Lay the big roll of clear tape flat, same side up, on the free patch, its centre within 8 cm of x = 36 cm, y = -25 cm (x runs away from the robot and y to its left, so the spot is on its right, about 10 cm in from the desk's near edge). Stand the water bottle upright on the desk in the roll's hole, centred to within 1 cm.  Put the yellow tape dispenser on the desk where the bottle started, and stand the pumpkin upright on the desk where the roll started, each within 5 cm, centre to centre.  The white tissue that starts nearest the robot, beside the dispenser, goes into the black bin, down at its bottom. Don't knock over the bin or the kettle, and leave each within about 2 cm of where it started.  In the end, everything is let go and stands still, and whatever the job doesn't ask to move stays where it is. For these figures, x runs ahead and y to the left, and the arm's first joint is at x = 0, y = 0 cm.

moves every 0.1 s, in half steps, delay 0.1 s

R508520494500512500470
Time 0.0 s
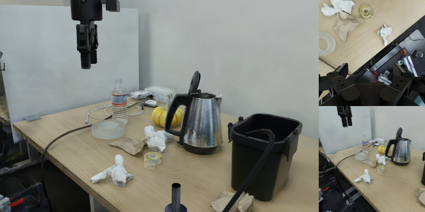C518 R453532428498600498505498400085

R517540489500524500470
R527568479500548500471
R531582476500564500485
R531588474500578500500
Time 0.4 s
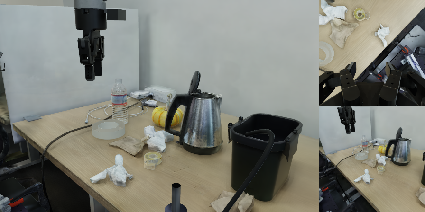C518 R456539426499600499485499401056

R529586478500582500500
R527584479500584500500
R527584479500584500500
R525584479500584500500
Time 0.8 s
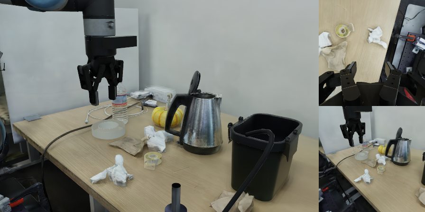C518 R462554421499600499438499422055

R523588479500584500500
R521592481500580500500
R521596481500576500500
R515582485500556500500
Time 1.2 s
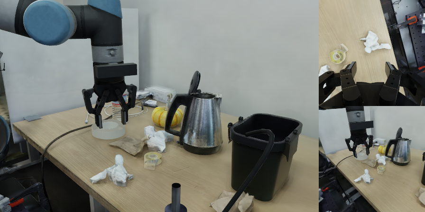C518 R467569418500600500407500463055

R509568488500540502500
R502538494500518502500
R498520496500508502500
R496506500
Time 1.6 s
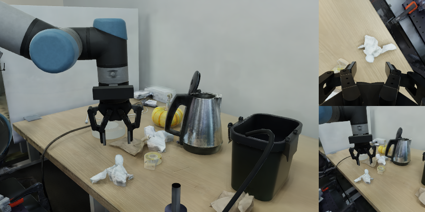C518 R470579416501600500401500485055

R494506500
R496504500
R496504498
R498502500
hold
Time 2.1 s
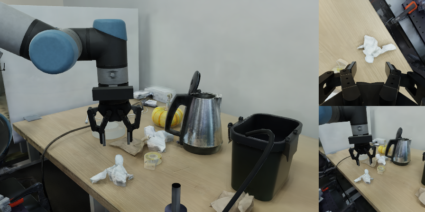C518 R469580416500600500401500485055

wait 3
R500518500
R502536500
R504562500
R504576500
R502570500
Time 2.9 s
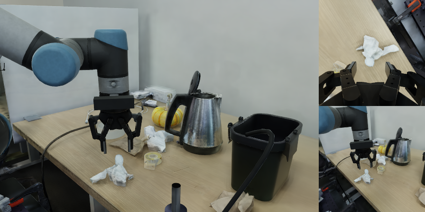C518 R470585416500600500401500485055

R500554498
R500526498
R500512500
R500502500
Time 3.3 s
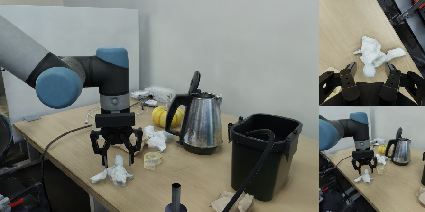C518 R470596416500600500401500485055

hold
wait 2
R500494500500500500460
R500490500500500500460
R500486500500500500460
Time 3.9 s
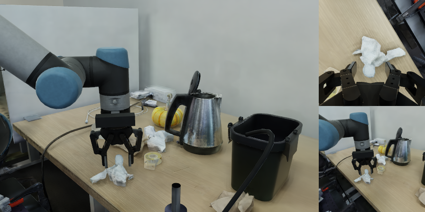C518 R470596416500600500401500485047

R502486500500500500460
R506466500500500500474
R512448501500500498481
R526408499500498498481
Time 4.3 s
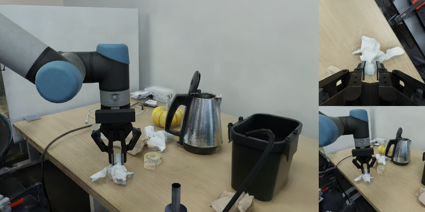C518 R470592416499600500401499485019

R536384498500494498481
R558364497500486500490
R572366498500480500490
R598380497500476500490
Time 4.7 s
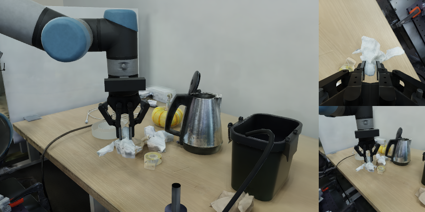C518 R477572416499600500402499480019

R614396496500472498490
R635424493500470500490
R643442494500466500490
R649464494500466500490
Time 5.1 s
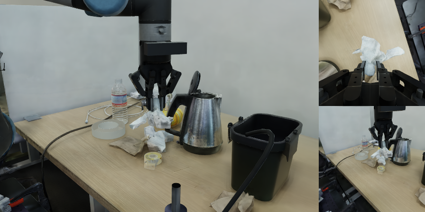C518 R499554415500600500407500463019

R651470494500464500490
R653480494500466500490
R655484494500466500490
R655494492500470500490
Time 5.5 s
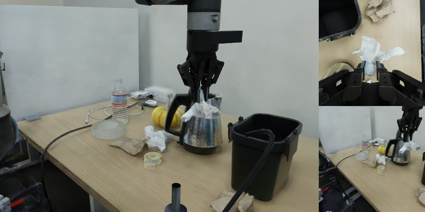C518 R527548414500600500418500443019

R655496492500470500490
R647502494500476500490
R638504495500478500490
R602506496500486502490
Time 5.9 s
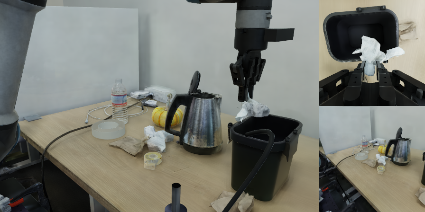C518 R554548414500600500429500429019

R574504496500490502490
R534502496
R516502497
hold
